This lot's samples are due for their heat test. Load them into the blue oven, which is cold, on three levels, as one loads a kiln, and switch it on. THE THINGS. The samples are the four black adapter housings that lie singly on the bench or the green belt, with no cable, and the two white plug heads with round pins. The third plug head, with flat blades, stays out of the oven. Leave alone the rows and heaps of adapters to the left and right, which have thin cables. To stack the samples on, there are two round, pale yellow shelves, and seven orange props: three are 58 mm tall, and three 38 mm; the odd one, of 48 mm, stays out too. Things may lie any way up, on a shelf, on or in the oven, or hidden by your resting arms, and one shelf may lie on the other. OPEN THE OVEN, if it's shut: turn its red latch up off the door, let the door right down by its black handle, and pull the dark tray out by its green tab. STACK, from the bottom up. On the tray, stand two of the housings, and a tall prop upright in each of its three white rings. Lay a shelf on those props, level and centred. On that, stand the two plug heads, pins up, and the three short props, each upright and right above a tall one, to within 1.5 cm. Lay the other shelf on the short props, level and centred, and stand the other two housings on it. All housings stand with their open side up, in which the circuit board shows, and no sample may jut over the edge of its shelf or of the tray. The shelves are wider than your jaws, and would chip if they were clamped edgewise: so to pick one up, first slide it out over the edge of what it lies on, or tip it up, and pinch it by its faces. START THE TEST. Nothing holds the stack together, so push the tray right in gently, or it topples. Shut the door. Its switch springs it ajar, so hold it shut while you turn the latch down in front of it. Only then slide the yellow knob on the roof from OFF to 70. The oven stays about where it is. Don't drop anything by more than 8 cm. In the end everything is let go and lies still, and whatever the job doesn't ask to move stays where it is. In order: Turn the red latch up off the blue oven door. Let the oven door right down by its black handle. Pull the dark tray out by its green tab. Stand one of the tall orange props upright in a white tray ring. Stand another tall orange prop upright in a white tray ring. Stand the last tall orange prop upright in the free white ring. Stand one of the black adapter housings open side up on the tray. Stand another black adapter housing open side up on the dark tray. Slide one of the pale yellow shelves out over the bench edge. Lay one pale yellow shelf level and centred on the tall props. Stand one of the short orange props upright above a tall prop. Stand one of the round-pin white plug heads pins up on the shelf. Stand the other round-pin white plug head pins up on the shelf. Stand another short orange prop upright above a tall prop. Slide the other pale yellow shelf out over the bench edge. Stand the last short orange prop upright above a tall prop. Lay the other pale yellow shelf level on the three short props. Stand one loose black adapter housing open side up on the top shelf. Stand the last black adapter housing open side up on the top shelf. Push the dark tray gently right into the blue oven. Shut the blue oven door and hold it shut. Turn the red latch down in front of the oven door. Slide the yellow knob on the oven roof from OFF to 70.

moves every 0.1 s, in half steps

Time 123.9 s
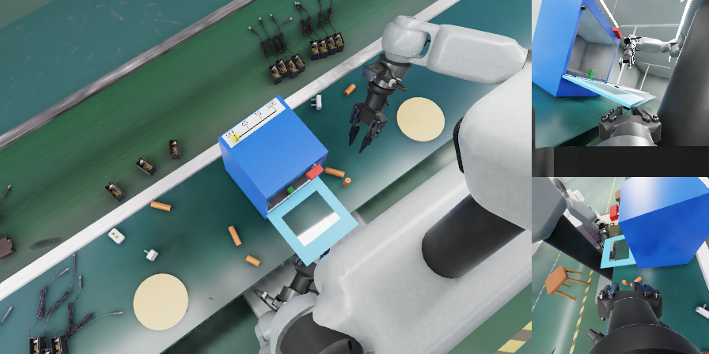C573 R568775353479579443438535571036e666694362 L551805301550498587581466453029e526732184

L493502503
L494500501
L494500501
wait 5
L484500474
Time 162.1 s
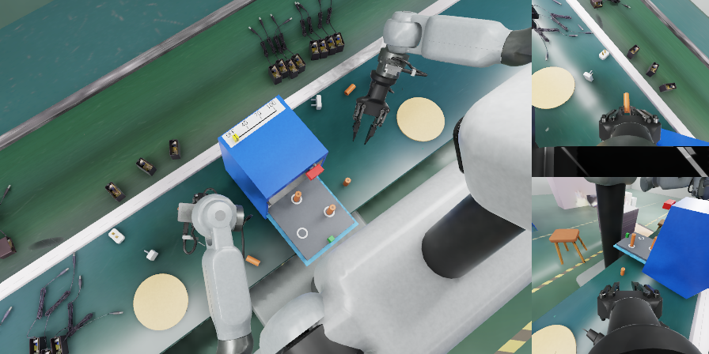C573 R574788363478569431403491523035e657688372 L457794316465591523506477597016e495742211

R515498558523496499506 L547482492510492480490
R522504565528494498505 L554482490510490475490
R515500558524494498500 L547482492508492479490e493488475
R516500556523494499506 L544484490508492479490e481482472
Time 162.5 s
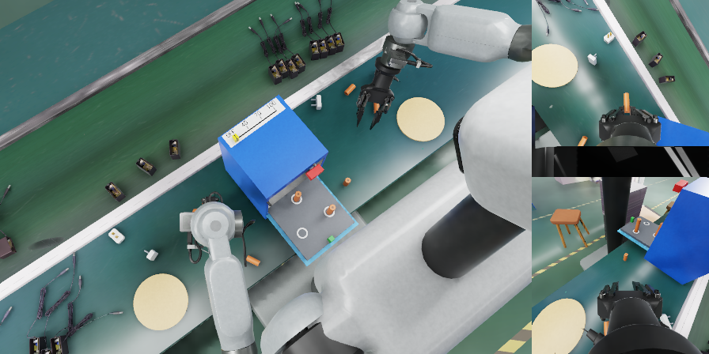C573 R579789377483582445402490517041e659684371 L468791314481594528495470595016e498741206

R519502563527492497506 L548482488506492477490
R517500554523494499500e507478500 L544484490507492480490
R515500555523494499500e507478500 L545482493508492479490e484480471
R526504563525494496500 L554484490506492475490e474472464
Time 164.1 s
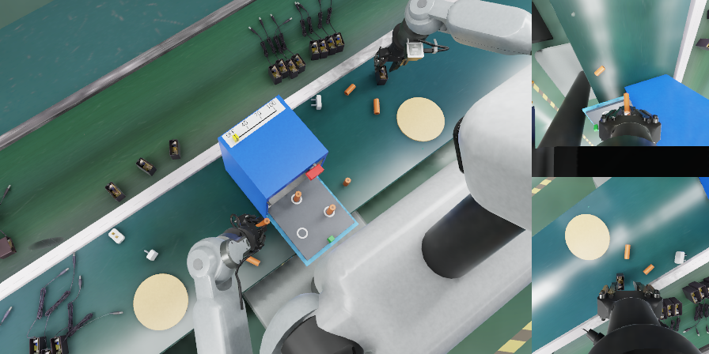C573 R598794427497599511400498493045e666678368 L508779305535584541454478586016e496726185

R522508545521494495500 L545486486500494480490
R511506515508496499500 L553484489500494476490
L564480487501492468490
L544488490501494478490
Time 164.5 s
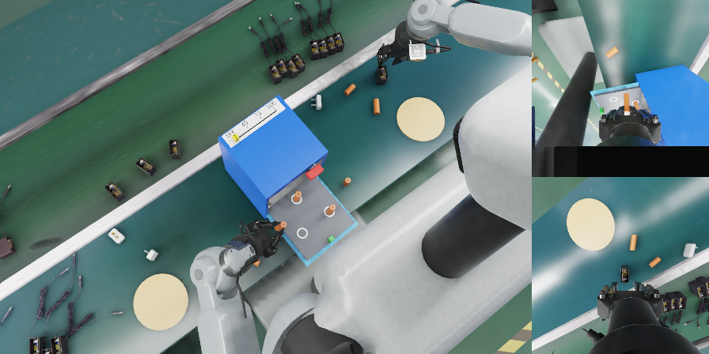C573 R600794431498598517400500491045e667678367 L519776302548577542447487584016e502725181

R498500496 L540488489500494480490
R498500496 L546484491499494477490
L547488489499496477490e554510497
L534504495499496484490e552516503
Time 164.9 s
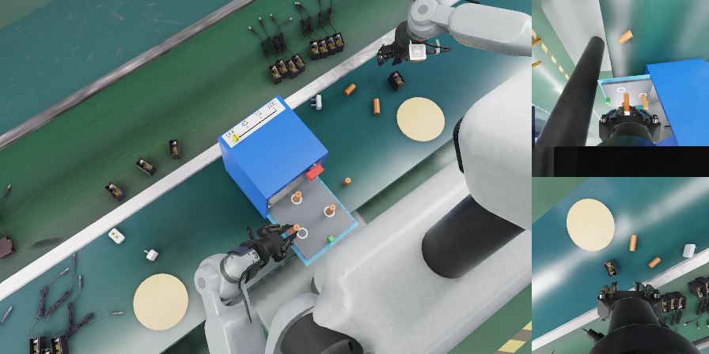C573 R600794431498598517400499491045e667677367 L527774301557569544443496582016e509726180

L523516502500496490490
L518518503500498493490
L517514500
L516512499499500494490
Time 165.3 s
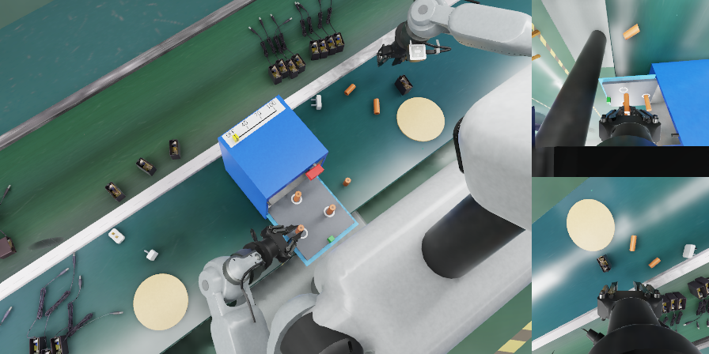C573 R600794431498599517400499491045e667677367 L530777301560567545441498581016e514727180

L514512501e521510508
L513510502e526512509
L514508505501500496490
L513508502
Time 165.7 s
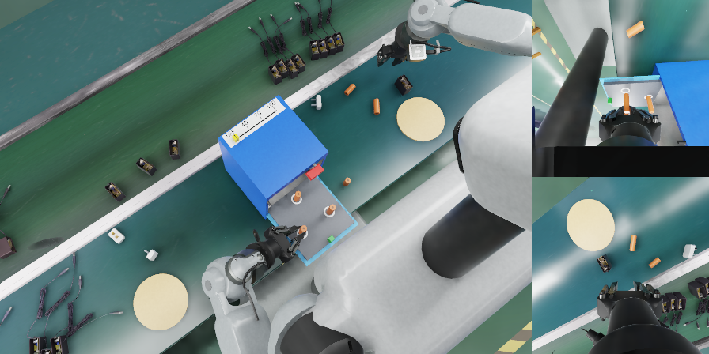C573 R600794431498599517400499491045e667677367 L532779301561566544441500581016e517729181

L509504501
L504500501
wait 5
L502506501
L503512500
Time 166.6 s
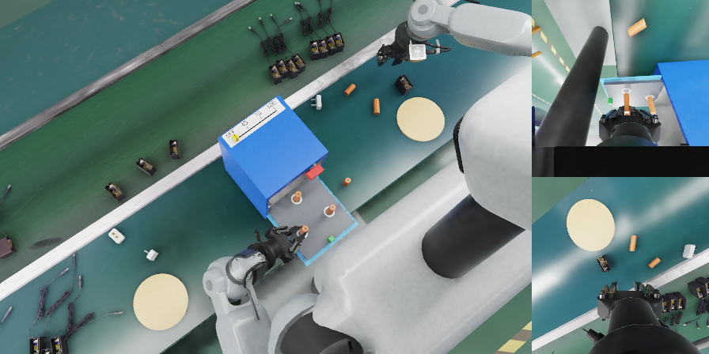C573 R600794431498599517400499491045e667677367 L533780301562565545441500581016e517729181

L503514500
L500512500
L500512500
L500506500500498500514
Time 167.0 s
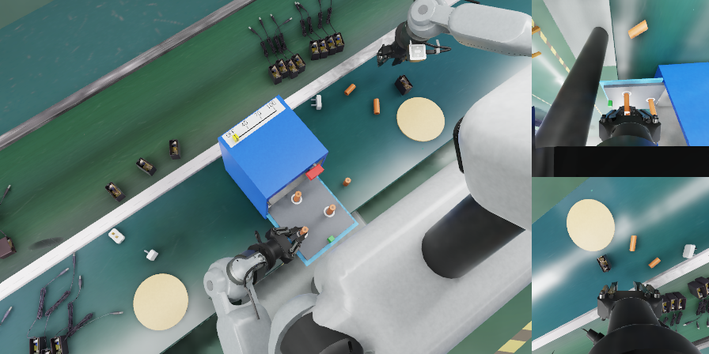C573 R600794431498599517400499491045e667677367 L533782301562565545441500581016e518729182

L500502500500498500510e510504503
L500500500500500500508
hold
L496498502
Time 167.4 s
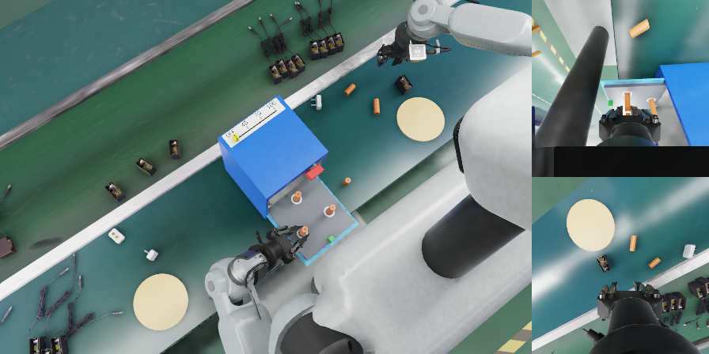C573 R600794431498599517400499491045e667677367 L534783301562565545441501581025e519729182

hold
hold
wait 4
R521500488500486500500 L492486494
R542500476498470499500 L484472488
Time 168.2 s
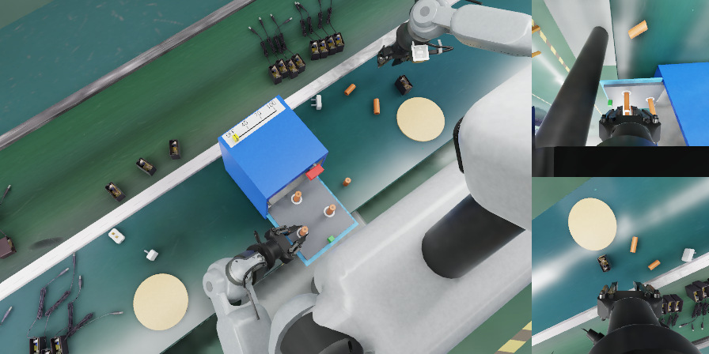C573 R601794429496599517402499483045e669676366 L532781300562565545441500581025e519729181

R559502473500470497500 L477462484
R552502479501476498500 L478460482
R542502479500480497500 L479466485
R529502487498488499500 L487478491
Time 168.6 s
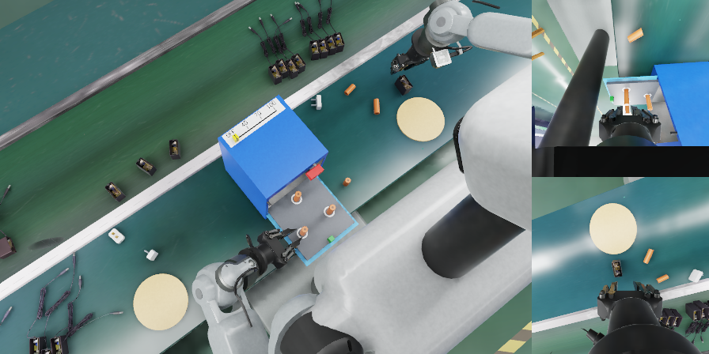C573 R609794425494599516406500466045e674672361 L528774297562565544441500581025e517727179

R523500489500490500500 L495490496
R523500492501488498500 L503496500
R523502489500490497500
R519502491500492500500
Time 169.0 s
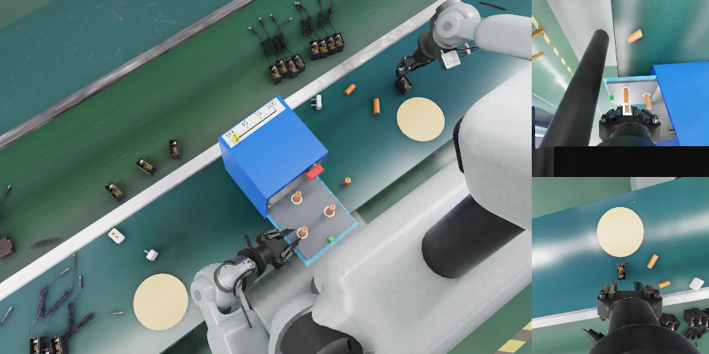C573 R612794424493599516409500459045e676670359 L528773297561565545441500581025e518727180

R516502492500492500500
R519502491500492500500
R516502492500492500500
R515502493
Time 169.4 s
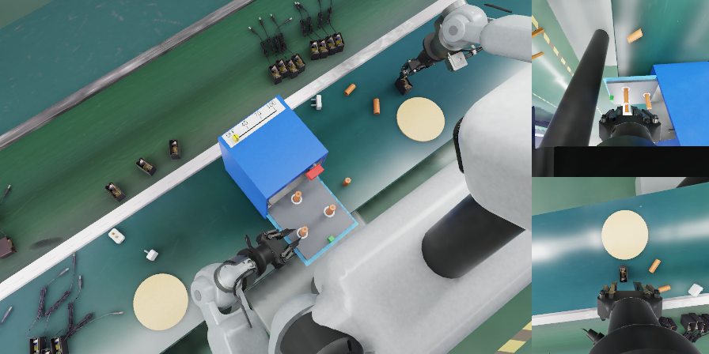C573 R615794422491598515411499454045e678668357 L528773297561565545441500581025e518727180

R508500496
hold
hold
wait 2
R501524498
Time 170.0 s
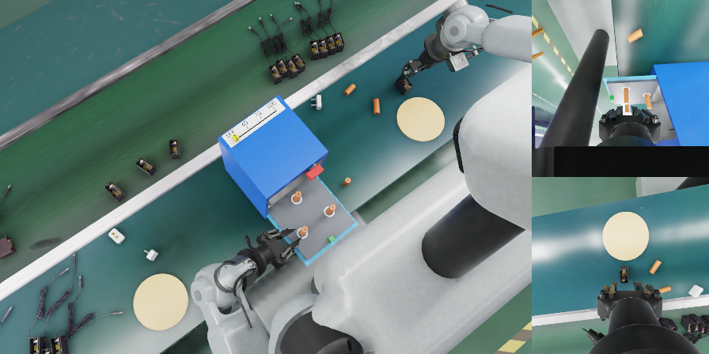C573 R616795422492598515411500454045e678668357 L528773297561565545441500581025e518727180

R502542497
R504540495
R501532496
R500528500
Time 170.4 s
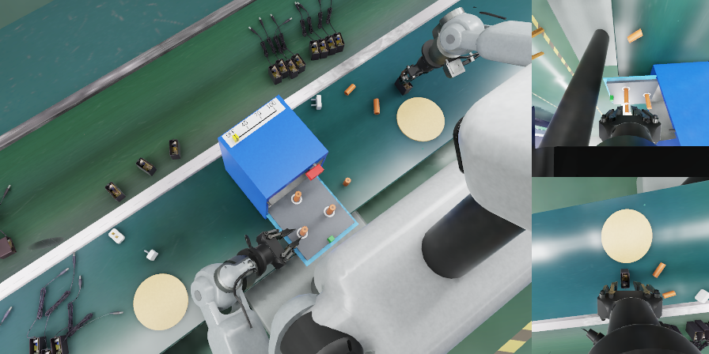C573 R617801421492598515411500454045e676670358 L528773297561565545441500581025e518727180

R500528497
R500522500
R497516500
R499514502
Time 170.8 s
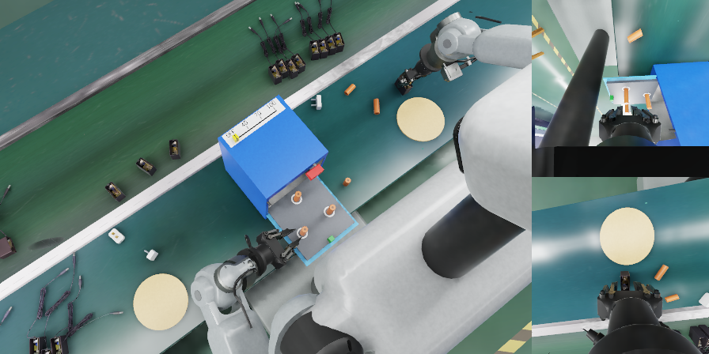C573 R617805421492599515411500453045e675672360 L528773297561565545441500581025e518727180

R499516502
R500518500
R499516502
R499510502500502500470
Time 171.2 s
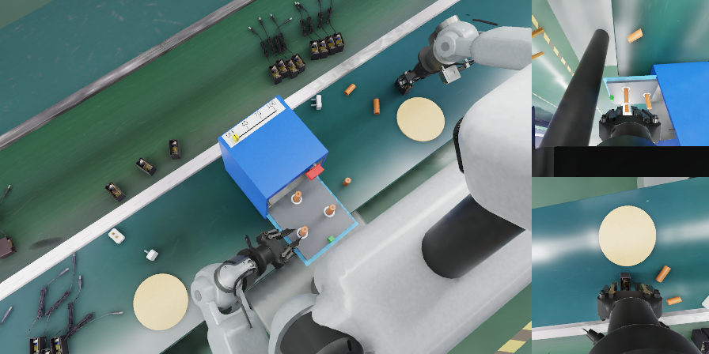C573 R617808421492599515411500454042e674673360 L528773297561565545441500581025e518727180

R499504502500502500470
R499502502500500500479
R499502502500500500491
R499502502500500500490
R499502502500500500490
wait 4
R498482499 L473510513499490502500
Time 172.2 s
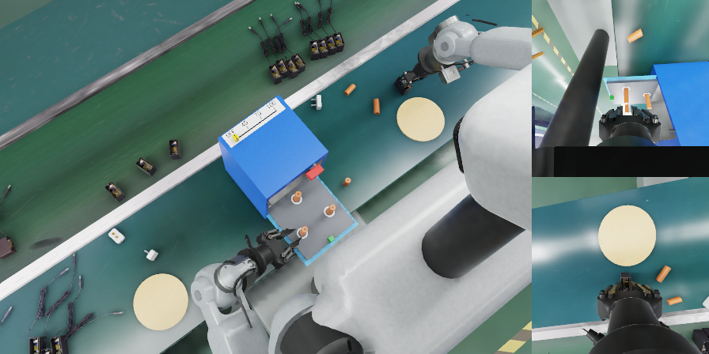C573 R617808420492599515411500454026e675673360 L527773297561565545440500580025e518728180

R495464496 L449520527496478505500
R494456498 L439524530495476506500
R479462485502496501490 L438522532495476506500
R465468463502490501490 L431522534497476508500
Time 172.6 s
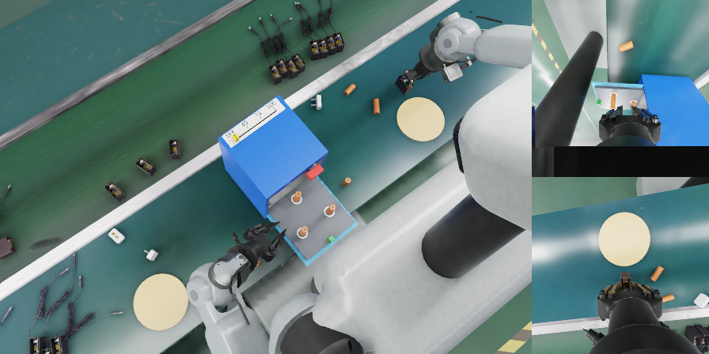C573 R614802417492599514412500452026e676670358 L516777304551568553428500569025e520730183

R455472450500488500490 L434522534497476508500
R456476448500490500490 L435520535496476505500e519528536
R453480449500490503490 L435518539498476503500e521534542
R453482449500488503490 L432516540499476504500
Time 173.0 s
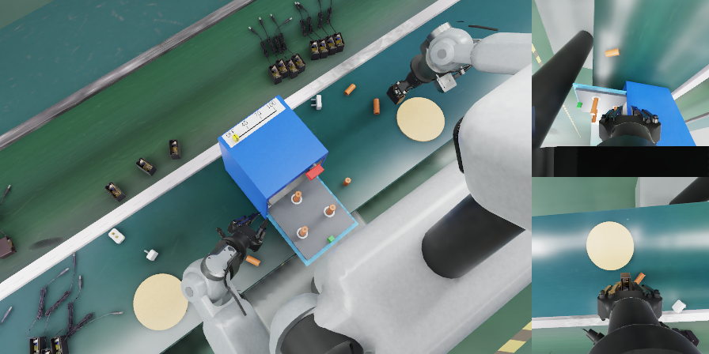C573 R606798406491599513416500445026e677669357 L504781311539571559417499556025e523735189

R457482447500488500490 L432516540498478506509
R454482444500490500490 L434516541496478505509
R451482445500490500490 L435514542498480503507
R450482447500488503490 L438514542499480502508
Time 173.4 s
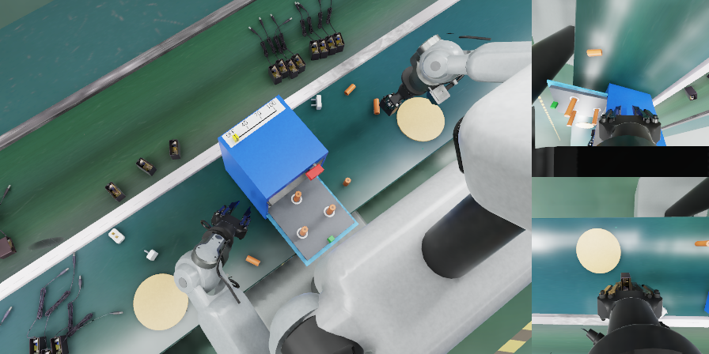C573 R598795395491599512420501440026e677669357 L491784319528573563410497543034e522740197

R448482445500488503490 L437514543499480502506e499526549
R453484446500488500490 L440512543499480502500e500526552
R449484444499488502490 L437510543499480502507
R448484445500488503490 L435512542499480502507
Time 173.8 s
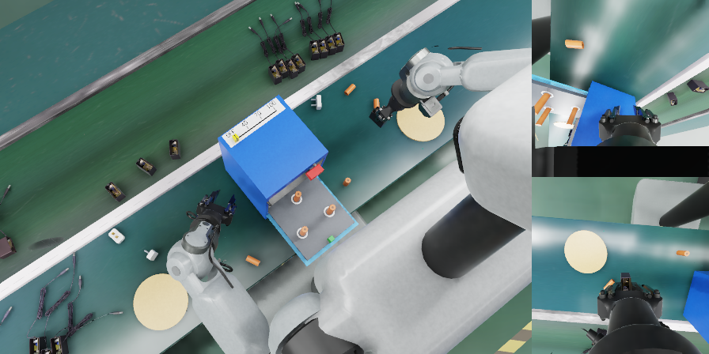C573 R590792385490599512425501434026e676671359 L478786328518574565404497529042e520745206

R449482444500488503490 L437514543499482502505
R449484441499488502490 L442514542497482500500
R449484444499488502490 L440514543497482500500
R449484444500488503490 L441512544500482500500
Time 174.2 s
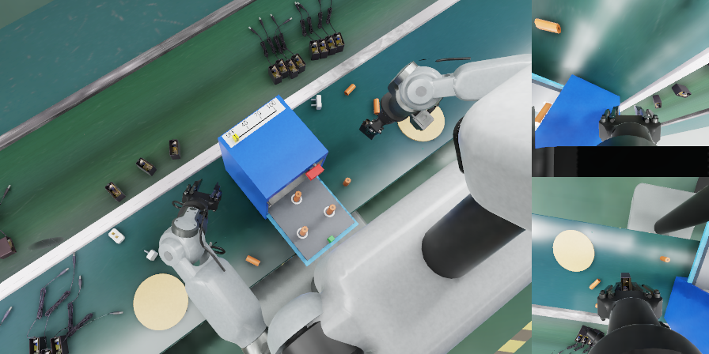C573 R581790374489599511431501428026e672674362 L466788336509574566401497517045e517748216

R449482444500488503490 L440514546498482499500
R449484441499488502490 L440514546498484499500
R448484443500488503490 L440512546498484499500
R449482441500486503490 L444516546497484498500e486508567
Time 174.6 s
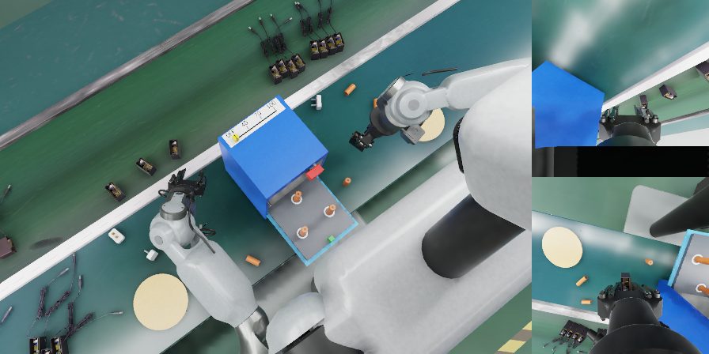C573 R572787363488599510436501423026e667679366 L455790345501575566400498505045e514750228

R450482439499486502490 L447516550497486498500e485506568
R448484443499488502490 L444514551500484497500
R446484441500488503490 L442514550497484498500
R447482440500488503490 L448516549497486498500
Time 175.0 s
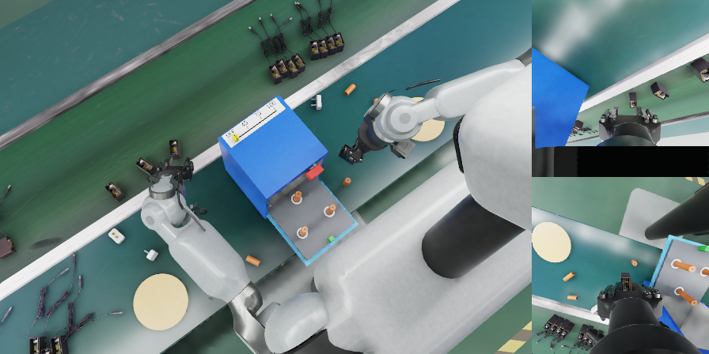C573 R564784352488599510442501418026e658686371 L444793356496576565400499494045e510751241

R450482439499486502490 L445514552498486496500
R447482440499486504490 L471512531498492496500
R446482439499488504490 L489506509
R451484438499488502490 L495504496
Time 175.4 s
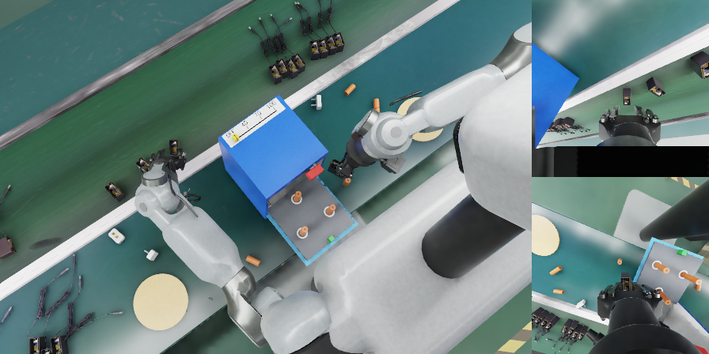C573 R555781341487599509448500414026e646693376 L439794361494577564401501490045e508750248

R450484439500486503490e409514533 L495502496e493500490
R450484442500486503490e407502534 L495502496e491500489
R457482454502488501490 L495504496
R465486467500492503490
